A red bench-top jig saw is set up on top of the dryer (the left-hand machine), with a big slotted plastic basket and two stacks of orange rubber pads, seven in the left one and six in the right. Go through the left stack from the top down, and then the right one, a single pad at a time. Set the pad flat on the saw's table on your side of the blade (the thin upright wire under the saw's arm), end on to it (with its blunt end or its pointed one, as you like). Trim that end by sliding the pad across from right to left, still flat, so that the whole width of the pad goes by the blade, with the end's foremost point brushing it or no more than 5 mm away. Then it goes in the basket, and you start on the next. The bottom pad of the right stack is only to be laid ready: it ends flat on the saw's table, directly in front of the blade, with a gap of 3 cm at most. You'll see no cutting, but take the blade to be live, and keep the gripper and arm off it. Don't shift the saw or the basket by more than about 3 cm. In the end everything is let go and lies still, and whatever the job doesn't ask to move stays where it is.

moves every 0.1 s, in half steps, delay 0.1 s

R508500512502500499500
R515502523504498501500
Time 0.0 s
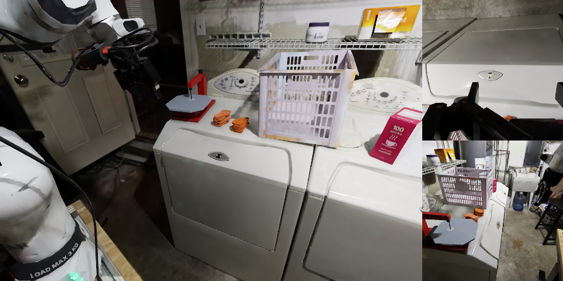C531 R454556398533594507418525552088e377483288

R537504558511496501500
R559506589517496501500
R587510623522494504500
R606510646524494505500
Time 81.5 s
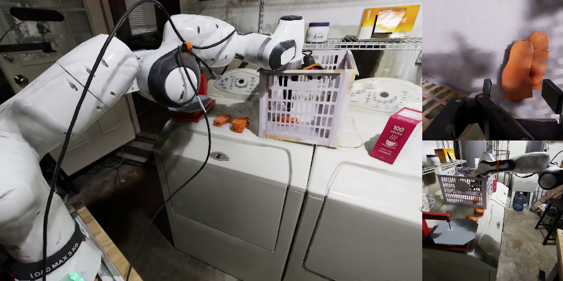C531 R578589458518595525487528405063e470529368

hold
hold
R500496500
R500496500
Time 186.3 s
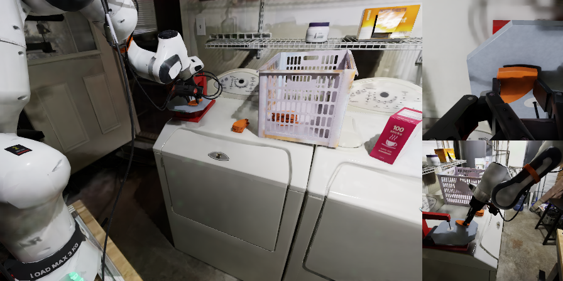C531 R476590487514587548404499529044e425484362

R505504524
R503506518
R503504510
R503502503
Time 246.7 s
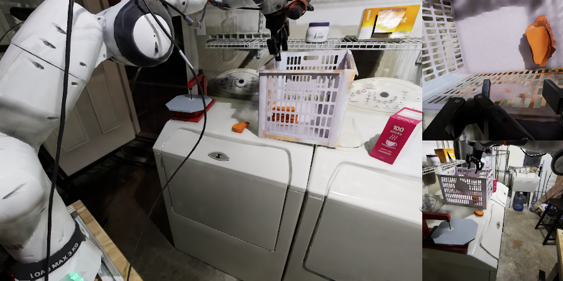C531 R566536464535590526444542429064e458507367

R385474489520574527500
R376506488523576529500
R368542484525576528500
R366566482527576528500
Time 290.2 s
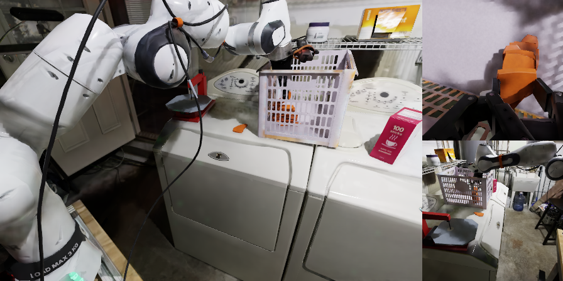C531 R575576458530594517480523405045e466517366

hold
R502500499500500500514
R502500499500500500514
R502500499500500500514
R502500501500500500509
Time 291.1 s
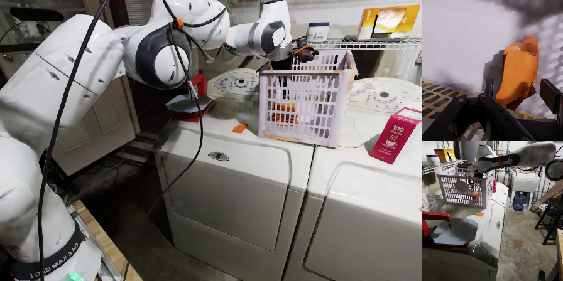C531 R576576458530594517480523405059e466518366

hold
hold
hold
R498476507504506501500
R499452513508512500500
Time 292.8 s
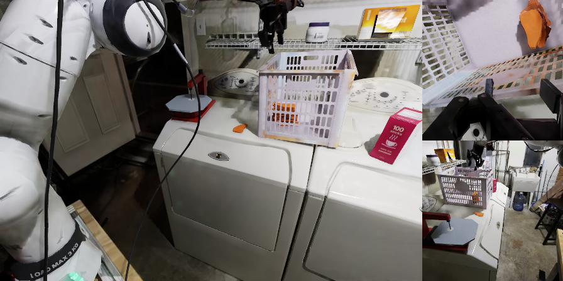C531 R559531464532590529431543443059e455501362

R349554466529568529500
R347582459531570529500
R354612448532570530500
R362636440534570530500
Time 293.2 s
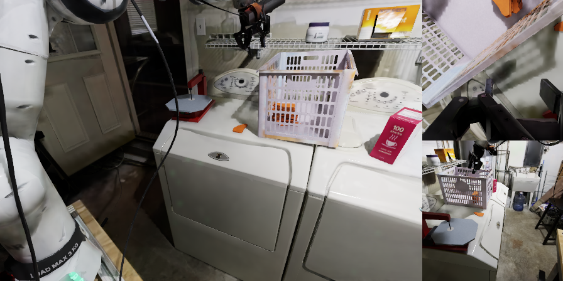C531 R544533468531589533415541468059e444489357

R381652434534568530500
R399660429535566527500
R423664428535562527500
R442666429535560527500
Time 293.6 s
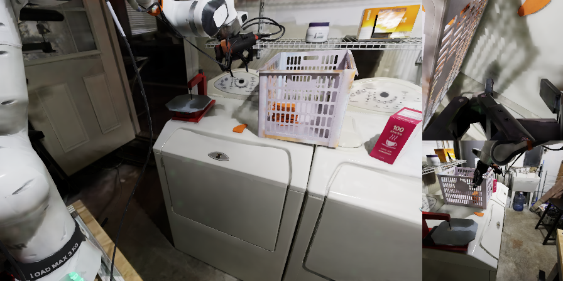C531 R527557466530587538405530506059e435481351

R468662432531556527500
R488658437529552527500
R508646448524544526500
R525640457522538525500
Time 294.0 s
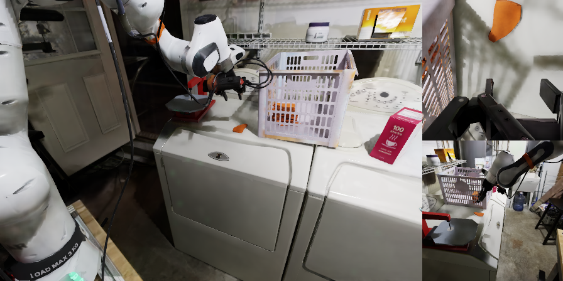C531 R522581460529585544406515532059e436482351

R532618468514528521500
R535600477509520516500
R527570486505512511500
R521546494504506507500
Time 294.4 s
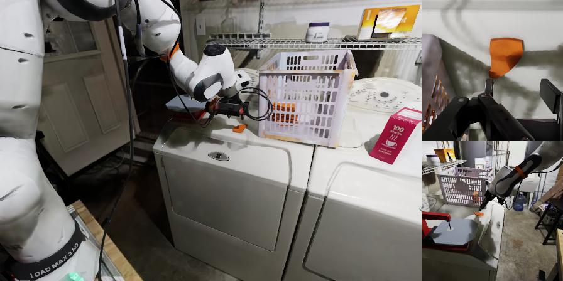C531 R525600457525586545410503544059e444487355

R513524496503504503500
R510510493
R507504490
R505500488
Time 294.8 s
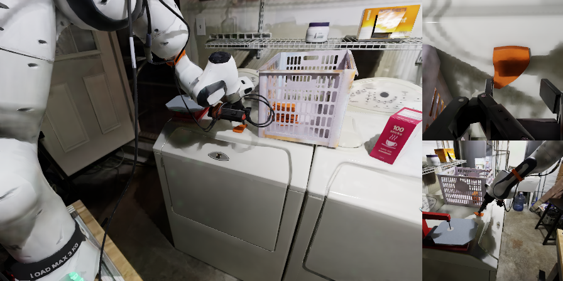C531 R527604458523586546411501545059e448490357

R504502486
R504502484
R504502486
R501502487
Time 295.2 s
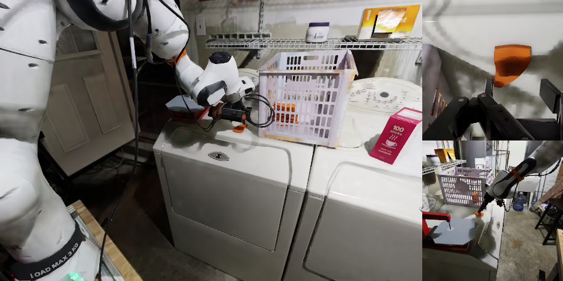C531 R527604458524586546411500545059e448491357

R497502490
R494502493
R495500495
R495498497
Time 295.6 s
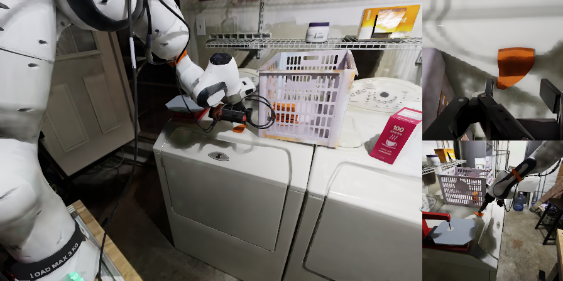C531 R528604457524585546411500546059e448491356

R497496497
R497496497
R497496497
R497496497
R499496498
R499496498
R499496498
hold
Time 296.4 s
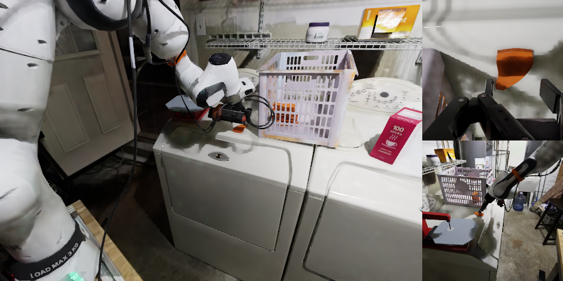C531 R527604456524585546411500546059e448490356

hold
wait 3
R500516500
R500532500
R501546502
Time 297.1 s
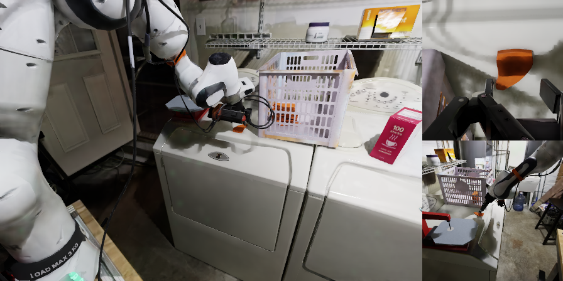C531 R527604456524586546411500546059e448490356

R504554505
R507546509
R509534510
R510520512
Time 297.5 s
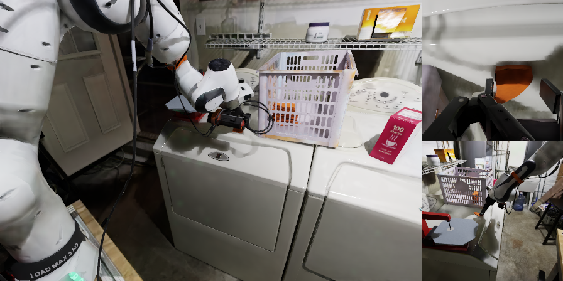C531 R526610455523586545411500546059e449492357

R512512511
R512508511
R510508512
R509508510
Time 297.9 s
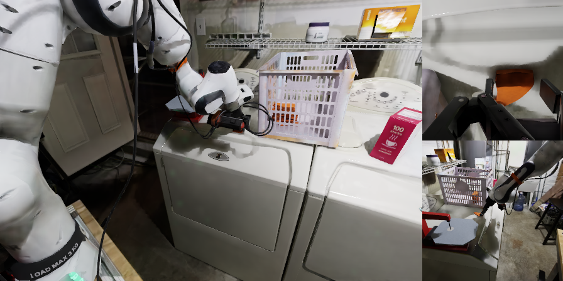C531 R526611455524586545411500546059e450492357

R507506510
R506502507
R504500505
hold
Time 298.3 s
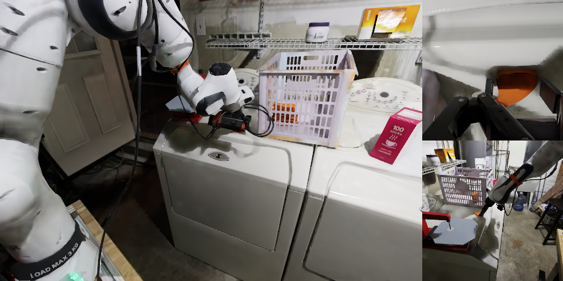C531 R527612456524585546411500546059e451494358

hold
hold
R497500497
R497500497
R497500497
R497500497
R497500497
R497500497
R497500497
R497500497
R497500497
R497500497
R497500497
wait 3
R498496499500500500460
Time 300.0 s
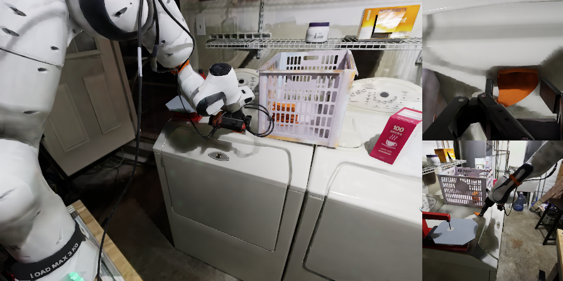C531 R527612456524585546411500546059e451494358

R499496498500500500460
R499496498500500500460
R499496498500500500460
R499496498500500500460
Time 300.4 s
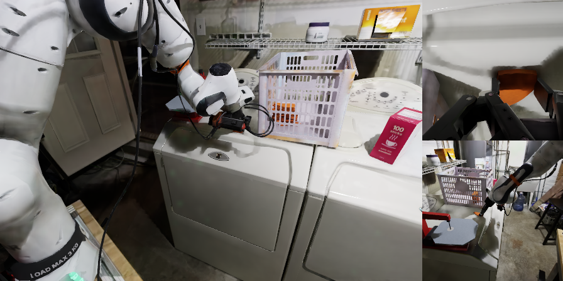C531 R527612456524585546411500546046e451494358

R499496498500500500460
R499498498500500500460
hold
hold
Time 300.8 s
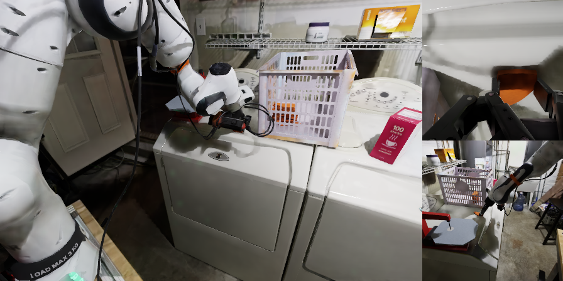C531 R527612456524585546411500546046e451493358

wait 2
R499486502
R501470502
R498428501
R498392499
R485356504
R473332508
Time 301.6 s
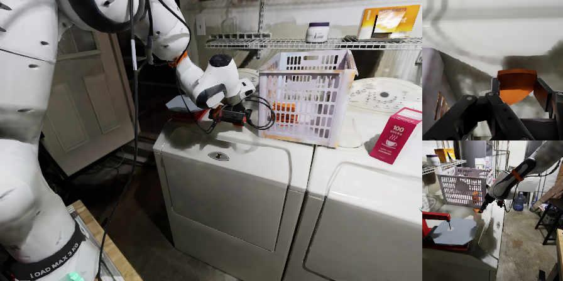C531 R528602457524585547411500545046e447490355

R422370533499498502490
R379418556497496503490
R346472571496494501490
R333506579494492502490
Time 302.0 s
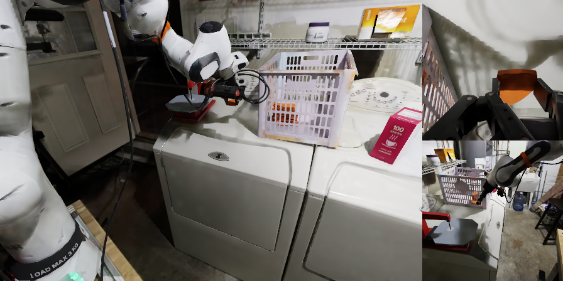C531 R517582463522584549409499542046e437482351

R336516580496492501490
R346512581498494499490
R353506584501494496490
R354504586501494496490
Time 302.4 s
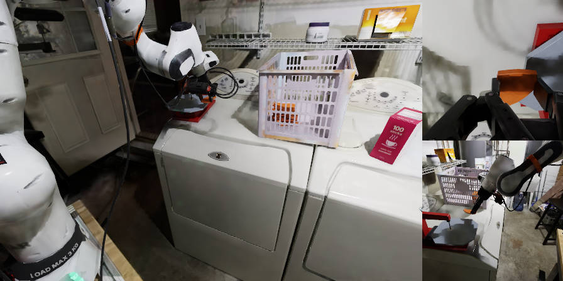C531 R492583474517586548407498536046e430480353

R369516579
R384532573503498497490
R431546555
R468556540
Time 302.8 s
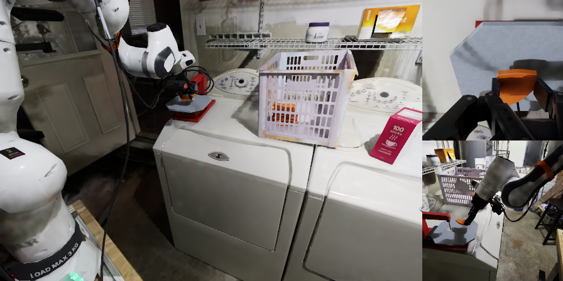C531 R467584486515586549405499531046e424481357

R499546527
R514532521503504495490
R514516519
R510508520
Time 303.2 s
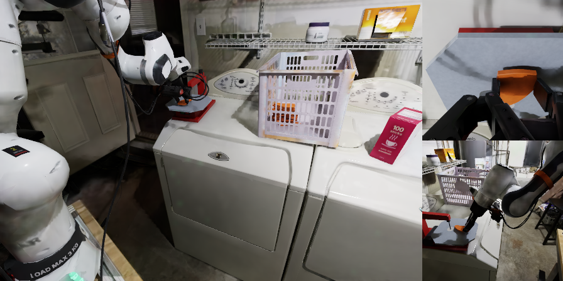C531 R464590487515586549405499531045e424483360

R506504521
R506506521
R504506520
R505506517
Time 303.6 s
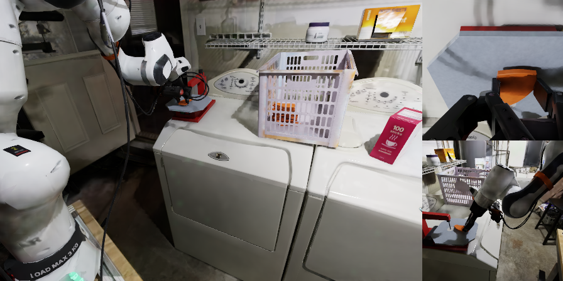C531 R464590488516586549405500531045e424483360

R506504513
R505502509
R503500503
hold
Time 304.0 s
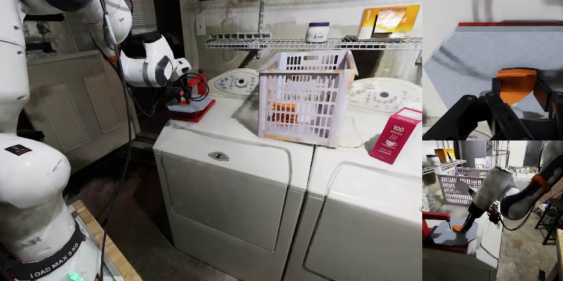C531 R465591490517585550405500532045e424484362

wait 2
R499498496
R499498496
R499498496
R499498496
R499498496
R499498496
R499504496
R499508496
R499508496
R499508496
R499508496498500501520
R499508496498500501520
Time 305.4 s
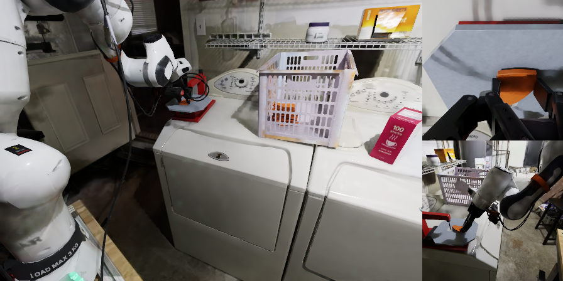C531 R465591490517585550405500532045e424484363

R499506496498500501520
R499506498500500500514
R499504498500500500505
hold
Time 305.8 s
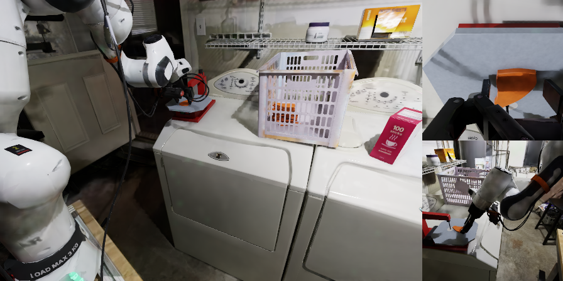C531 R465592490517585549405500532065e424484363

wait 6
R499484498
R498470494
R498426478
R497386461
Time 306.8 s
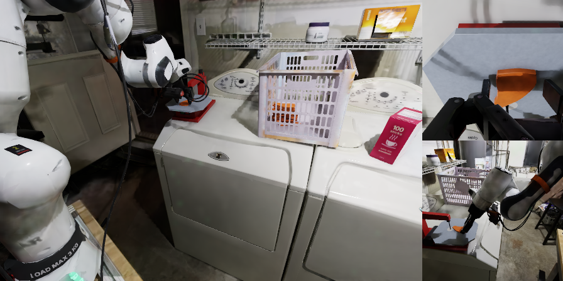C531 R465591490517585550405500532065e424484362

R500360434498500501509
R500350406494500502509
R498378405495498504507
R492410415493496504500
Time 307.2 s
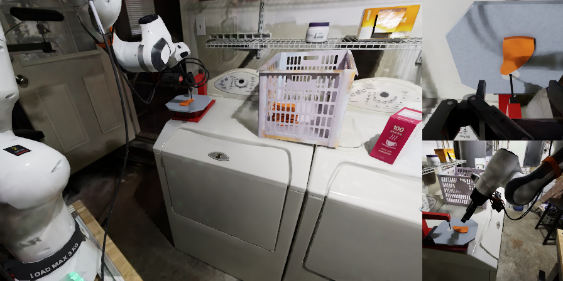C531 R467573486519584551406501534074e421478352

R484454438495496504500
R484484459495496504500
R484500473495496504500
R487504483495496504500
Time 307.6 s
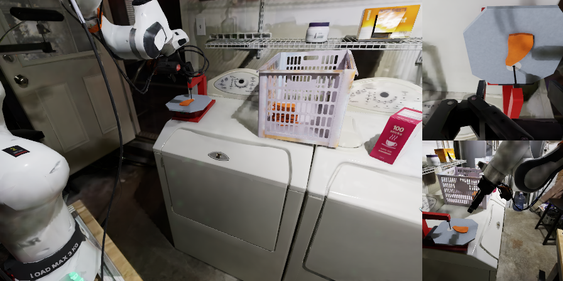C531 R467564479519584551406501534074e418474343

R490500486495496504500
R490496488497496503500
R493494490
R495492491
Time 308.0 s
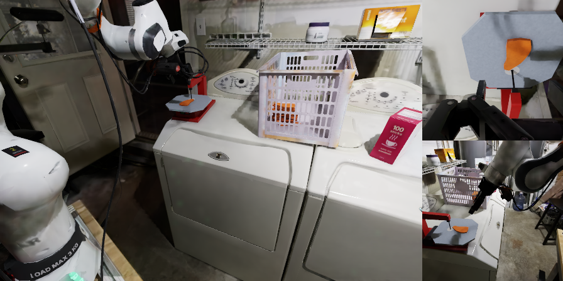C531 R466565478518585550406500533074e418474342

R496494493
R498498494
hold
hold
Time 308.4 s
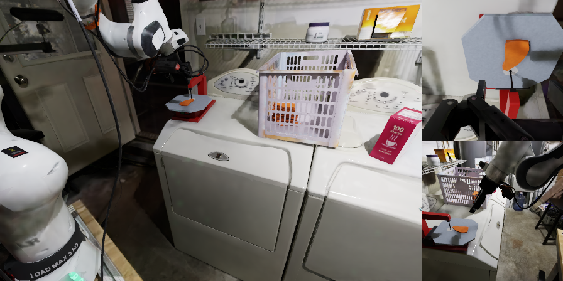C531 R465564477517585550405500532074e417473341

hold
hold
hold
hold
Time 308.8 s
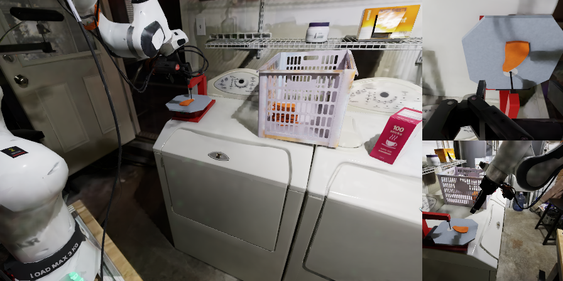C531 R465564476517585549405500532074e417473341

hold
hold
hold
hold
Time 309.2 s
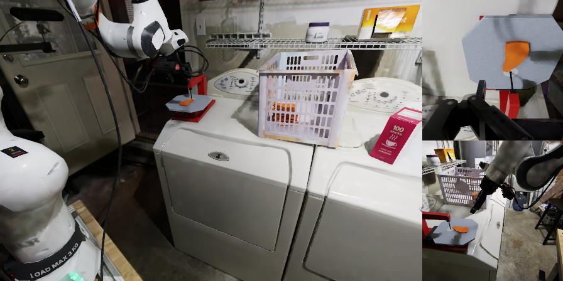C531 R465564476517585549405500532074e417473341

hold
hold
hold
hold
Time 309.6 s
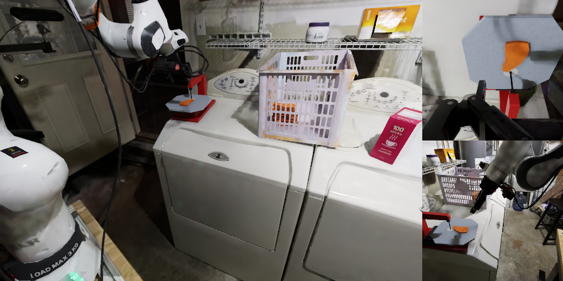C531 R465564476517585549405500532074e417473341

hold
hold
hold
hold
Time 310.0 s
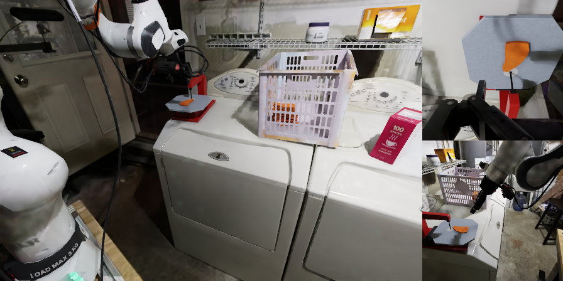C531 R465564476517585549405500532074e417473341

done
